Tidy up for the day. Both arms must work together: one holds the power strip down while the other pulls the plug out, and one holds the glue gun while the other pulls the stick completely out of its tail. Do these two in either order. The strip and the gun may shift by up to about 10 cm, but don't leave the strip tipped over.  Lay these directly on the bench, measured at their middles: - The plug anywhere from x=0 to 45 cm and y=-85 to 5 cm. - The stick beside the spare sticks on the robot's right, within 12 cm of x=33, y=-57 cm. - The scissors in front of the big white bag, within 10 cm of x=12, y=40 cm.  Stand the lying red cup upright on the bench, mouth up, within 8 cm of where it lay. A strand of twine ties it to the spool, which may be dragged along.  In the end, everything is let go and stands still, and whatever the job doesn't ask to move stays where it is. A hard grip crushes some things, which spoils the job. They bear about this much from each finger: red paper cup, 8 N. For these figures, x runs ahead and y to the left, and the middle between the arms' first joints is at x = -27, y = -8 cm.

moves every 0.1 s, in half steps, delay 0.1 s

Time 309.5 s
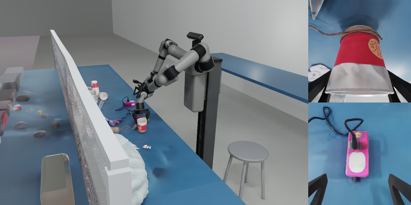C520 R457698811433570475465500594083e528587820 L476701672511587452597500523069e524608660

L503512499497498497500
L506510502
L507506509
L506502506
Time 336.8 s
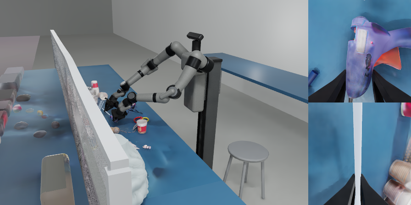C520 R400708747445578471430438464006e496621787 L427707703463582544582507557034e528641664

hold
hold
hold
hold
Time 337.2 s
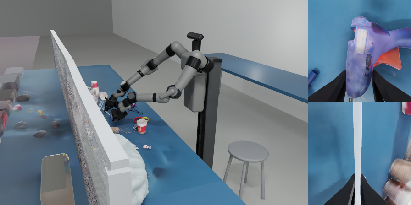C520 R400708748445578472430438464006e496621787 L427707703463582544582507557034e528641664

hold
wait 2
R502498518503508499494 L494506498
R504498537503516497494 L491510497500496500490
R505496559504526495494 L487516495
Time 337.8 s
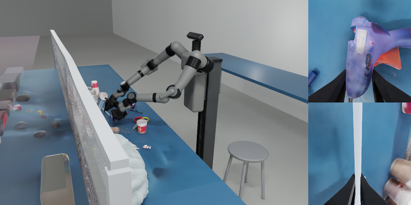C520 R400708748445579473429438466006e496621788 L427708703463582544582506557034e528640665

R507498581507532492494 L485518495502496501490
R507498553506520496494 L491512497
R504494548505520498494 L492508499499496502490
R506494561504528495494 L492510499
